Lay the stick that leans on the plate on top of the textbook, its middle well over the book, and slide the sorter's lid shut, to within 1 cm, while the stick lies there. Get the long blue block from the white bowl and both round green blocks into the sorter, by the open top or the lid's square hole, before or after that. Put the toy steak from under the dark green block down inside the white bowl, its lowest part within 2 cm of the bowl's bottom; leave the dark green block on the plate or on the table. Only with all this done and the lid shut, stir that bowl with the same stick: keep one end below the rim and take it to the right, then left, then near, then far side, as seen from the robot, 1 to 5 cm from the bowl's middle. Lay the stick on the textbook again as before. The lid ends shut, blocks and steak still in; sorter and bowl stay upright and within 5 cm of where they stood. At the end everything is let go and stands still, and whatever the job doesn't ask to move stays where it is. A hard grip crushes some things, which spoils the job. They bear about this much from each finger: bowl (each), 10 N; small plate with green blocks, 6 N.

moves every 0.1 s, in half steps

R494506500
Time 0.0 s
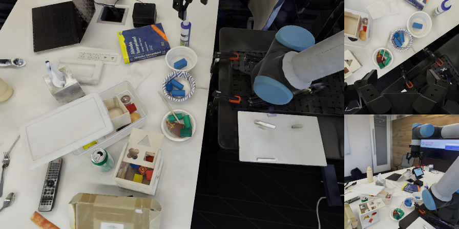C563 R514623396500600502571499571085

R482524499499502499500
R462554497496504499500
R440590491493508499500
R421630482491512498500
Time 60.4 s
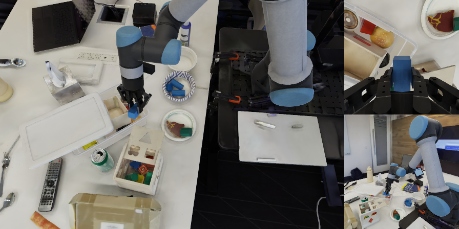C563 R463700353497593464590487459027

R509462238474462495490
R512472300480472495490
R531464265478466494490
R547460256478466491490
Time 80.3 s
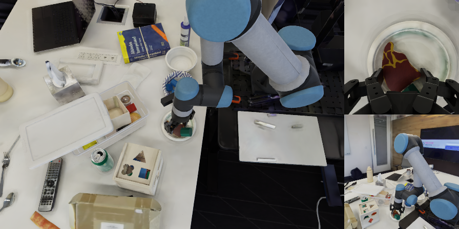C563 R504738354491599494583510555062

R501496501
R501496501
R501496501
hold
R498492509
R492488517
R491480519
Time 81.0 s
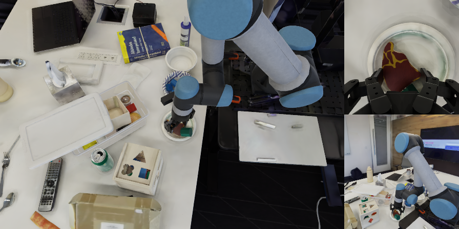C563 R504738354491599494583510555062

R492472517
R494466513
R496460507
R497458503
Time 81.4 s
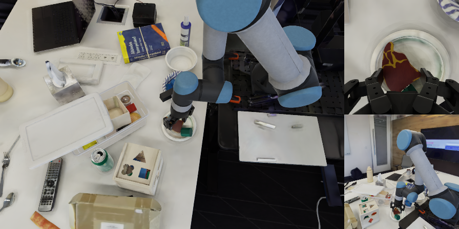C563 R503733356491599494583510555062

R499456501
R500456500
R500456500
R500456500
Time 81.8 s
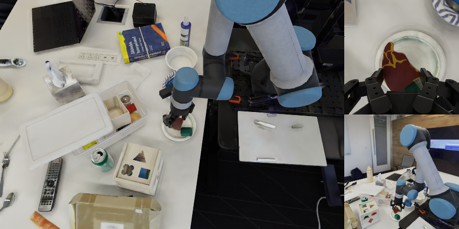C563 R503728356491599494583510555062

R500456500
R500456500
R500456500
R500468500
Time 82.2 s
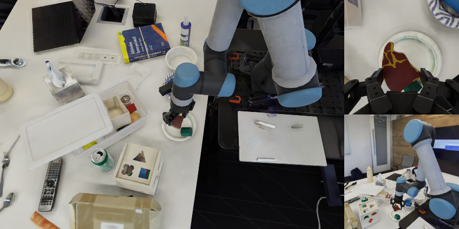C563 R503723356491599494583510555062

R500478500
R500488500
R499494499
hold
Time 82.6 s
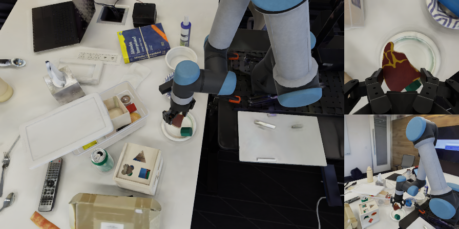C563 R503721356491599494583510555062

hold
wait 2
R495500509
R487500532
R478500569503498500490
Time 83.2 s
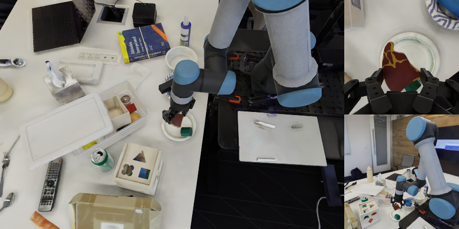C563 R503721358492599494583510555062

R470498613506496500490
R465498657507494498490
R466496700508492497490
R476496733508490494490
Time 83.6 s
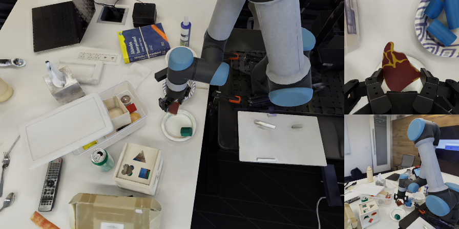C563 R499720371492600496582509556062

R493494759510488492490
R502494705505490494490
R518494712505490494490
R536494712504490493490
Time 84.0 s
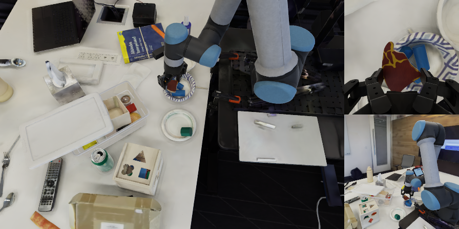C563 R498720401495600499579505560062

R552494721504490493490
R567492721502490491490
R574492701501490493490
R571494668501492493490
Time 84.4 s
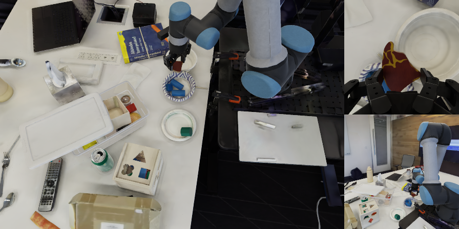C563 R505719426498600499577502564062

R559494625501494496490
R542496582
R526498548
R514498526
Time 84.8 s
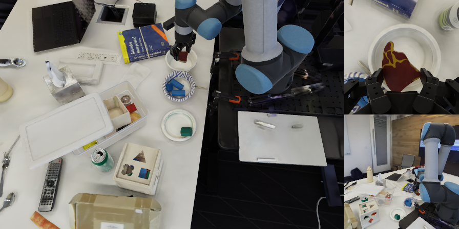C563 R511719438500600500576501565062

R506500514
R503500508
R502500504
hold
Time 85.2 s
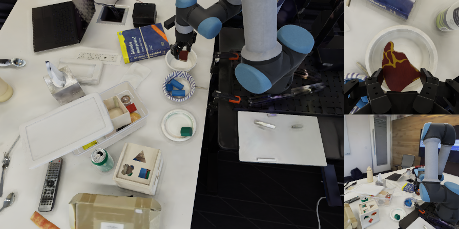C563 R511718439500600500576500565062

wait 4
R500510500
R500522500
R500532500
R500540500
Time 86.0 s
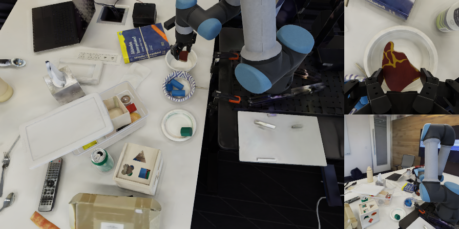C563 R511720440500600500576500565062

R500544500
R499546499
R499548499
R500548497
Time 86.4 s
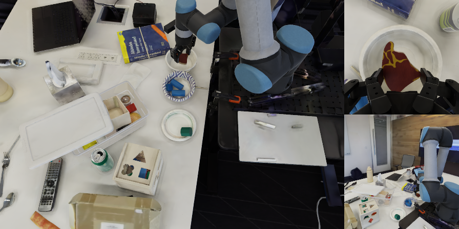C563 R511725440500600500576500565062

R500548497
R501548496
R501548496
R501548496
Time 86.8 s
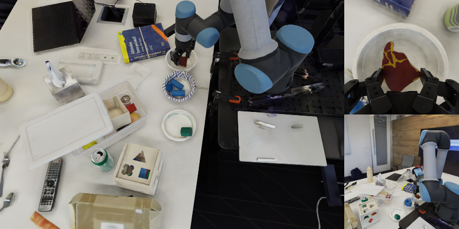C563 R511731440500600500576500565062

R501542496
R500536497
R500526497499500499514
R500516497499500499507
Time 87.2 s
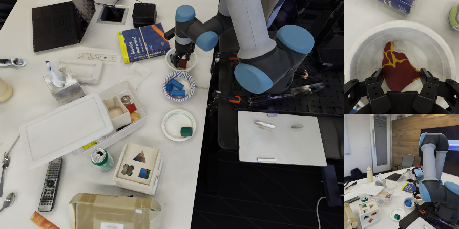C563 R511735440500600500576500565062

R501510496499500499507
R501506496499500499507
R501504496499500499507
R501504496
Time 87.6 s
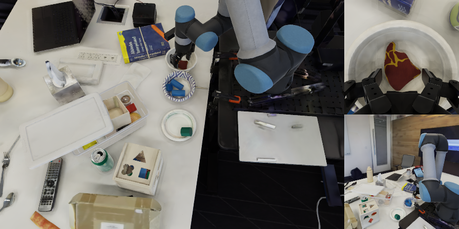C563 R511736440500600500576500565069

R501504496
R501502496
hold
hold
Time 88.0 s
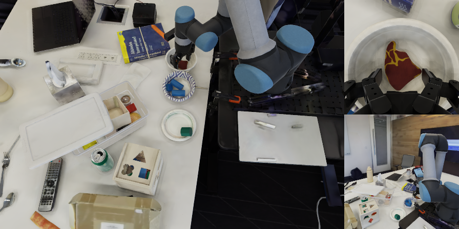C563 R511736439500600499576500565069

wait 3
R501488501
R501476501
R501464501501500501471
R500456503501500501471
R500452503501500501471
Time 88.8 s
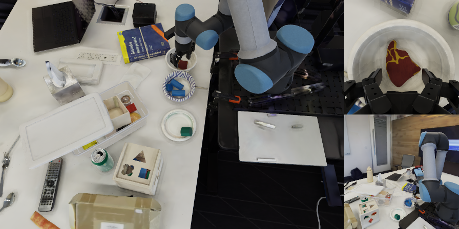C563 R511733439500600500576500565069

R500450503
R501448501500500500481
R501448501
R501448501
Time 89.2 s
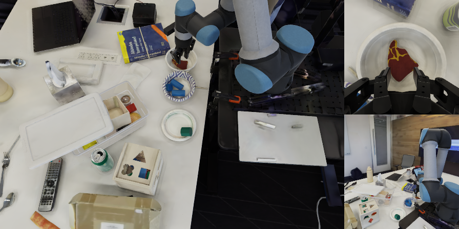C563 R511727439500600500576500565040

R501450501
R501462501
R501474501
R501484501
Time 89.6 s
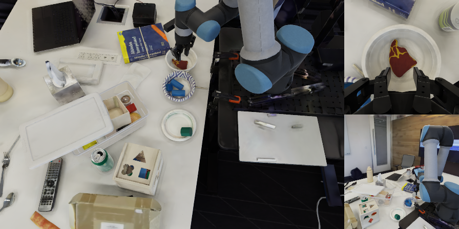C563 R511723439500600499576500565040

R500490500
R500494500
hold
hold
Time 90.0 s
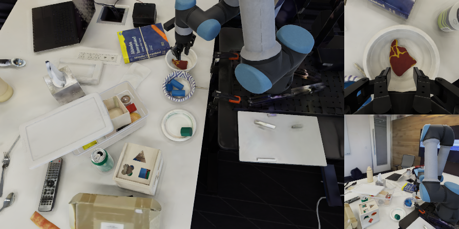C563 R511721439500600500576500565040

hold
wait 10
R492500506500502500500
R468500514500510500500
R432498527500522500500
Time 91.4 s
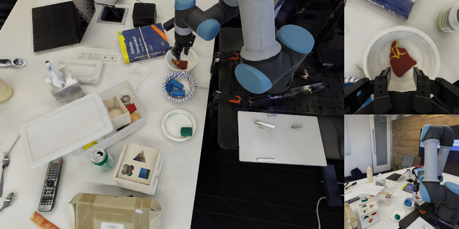C563 R510721440500600500577500564040

R391496539500534500500
R353490545500544500500
R325484543500550500500
R310478535500554500500
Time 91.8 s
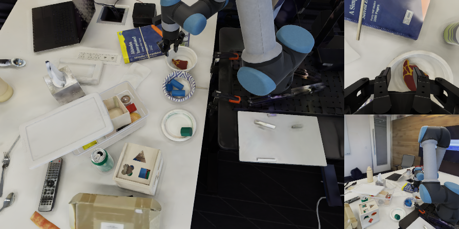C563 R494721445500600500586500551040

R311474525500552500500
R332474515500548500500
R369478507500536500500
R411484503500524500500
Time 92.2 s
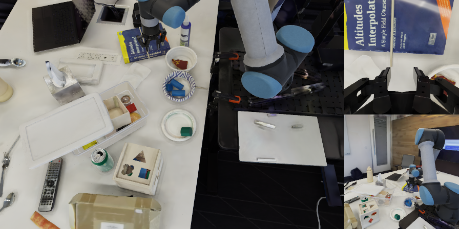C563 R475718448500600500595500532040

R446490500499514501500
R472494498499506501500
R486496498
R491498498
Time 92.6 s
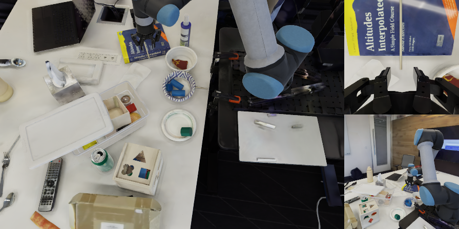C563 R470717448500600499596500528040

R494498497
R496498496
R497500497
hold
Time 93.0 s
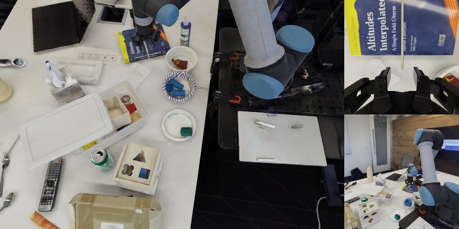C563 R469717448500600499596501528040

hold
hold
hold
R501512501501500499484
R501524501501500499484
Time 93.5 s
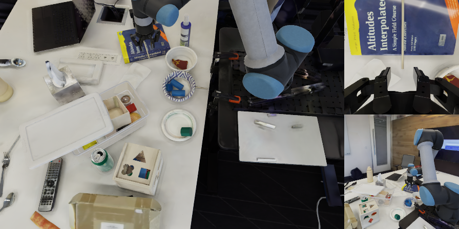C563 R469717448500600499596500528040

R501534501500502500484
R501542501
R500546500500502500494
R500548500
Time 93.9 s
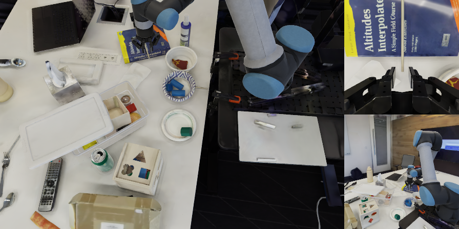C563 R469721448500600499596500528024

R501546501
R501542501
R501536501
R500532503
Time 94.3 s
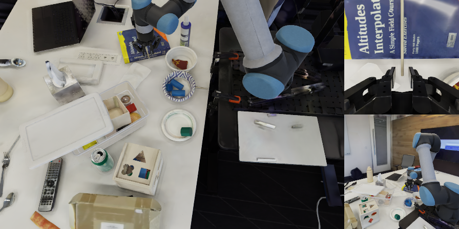C563 R470727447500600499596500528024

R500522503500500500476
R500514503500500500476
R500508503500500500476
hold
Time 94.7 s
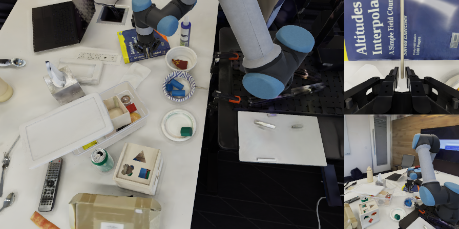C563 R470729447500600499596500528009

R500500503500500500486
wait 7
R500488500
R500476500
R500464500
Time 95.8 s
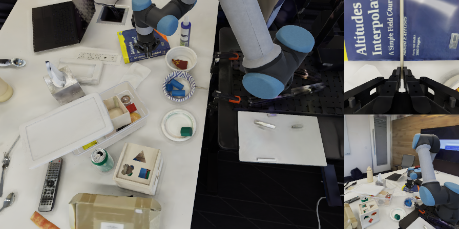C563 R470729448500600499596500528005

R499454499501500501496
R499450499
R499450499
R500462500
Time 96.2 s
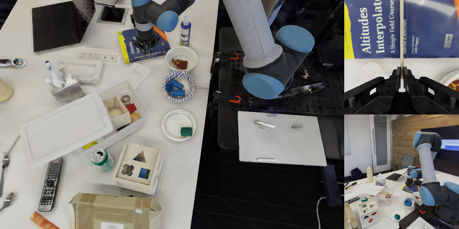C563 R469724448500600499596500528005

R501472499
R501482499
R501490499
R501494499
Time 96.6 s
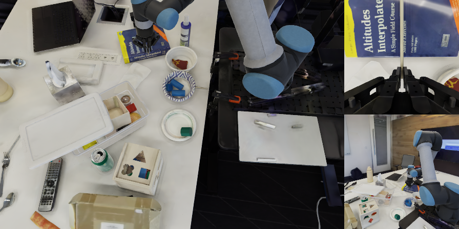C563 R469721448500600499596500528005

R500496497
R500496497
hold
hold
hold
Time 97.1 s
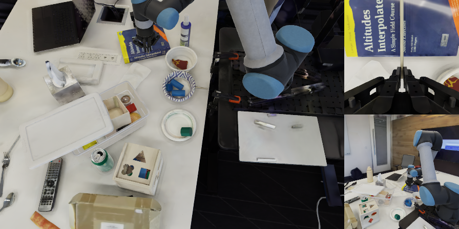C563 R470721447500600499596500528005

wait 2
R504498498
R515490492491502498496
R533478482483506495496
R557462468471510493496
R578444450457514491496
R596426433447518490496
